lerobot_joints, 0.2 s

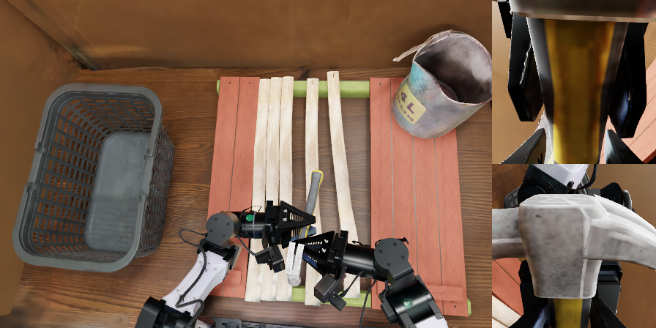R joints 27 56 36 5 -50 -78, 206 4 285, 20 97 -16, 44 5 90, 25. L joints -20 87 33 64 69 55, 254 -16 264, 1 -100 7, -44 -7 -90, 38. Camera 156 7 1128, 26 13 -96, 4 -99 -13
{"right_j1.pos": 26.9, "right_j2.pos": 55.7, "right_j3.pos": 35.8, "right_j4.pos": 4.7, "right_j5.pos": -50.4, "right_j6.pos": -78.2, "right_grip.pos": 25, "left_j1.pos": -20.2, "left_j2.pos": 86.7, "left_j3.pos": 32.8, "left_j4.pos": 63.8, "left_j5.pos": 68.5, "left_j6.pos": 54.8, "left_grip.pos": 38}

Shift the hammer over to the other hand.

{"right_j1.pos": 26.9, "right_j2.pos": 55.6, "right_j3.pos": 35.8, "right_j4.pos": 4.8, "right_j5.pos": -50.4, "right_j6.pos": -78.3, "right_grip.pos": 0, "left_j1.pos": -20.2, "left_j2.pos": 86.5, "left_j3.pos": 32.9, "left_j4.pos": 62.5, "left_j5.pos": 68.6, "left_j6.pos": 55.8, "left_grip.pos": 69}
